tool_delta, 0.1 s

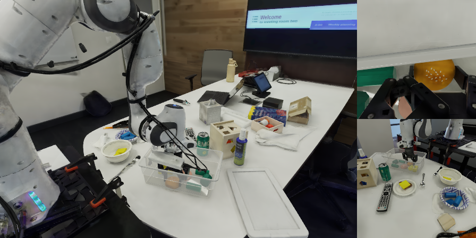R -38 617 637, -5 99 -9, -91 -1 42, 68. Camera 631, -1 44 90, 100 2 0

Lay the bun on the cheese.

R506500454500500500460
